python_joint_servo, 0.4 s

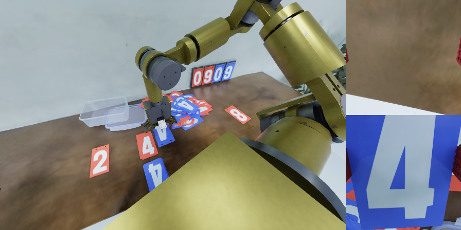R joints 28 83 -10 -102 -65 -81 104, 337 -174 81, 3 -5 -100, 24 97 -4, 77. L joints -143 -81 108 -106 -41 150 -42, 439 437 105, 0 0 -100, -1 -100 0, 83. Torso joints 322. Base. Head -35 48. Camera 51 -34 557, 54 -38 -75, -59 -81 0
right.servo_j([0.497, 1.455, -0.176, -1.779, -1.131, -1.421, 1.819])
right.gripper.move(0.077)
left.servo_j([-2.489, -1.421, 1.886, -1.852, -0.723, 2.617, -0.727])
left.gripper.move(0.083)
torso.move(0.322)
base.move(0.000, 0.000, 0.000)
head.move(-0.611, 0.836)

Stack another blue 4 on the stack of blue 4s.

right.servo_j([0.372, 1.670, -0.102, -1.876, -1.254, -1.336, 2.147])
right.gripper.move(0.072)
head.move(-0.611, 0.834)
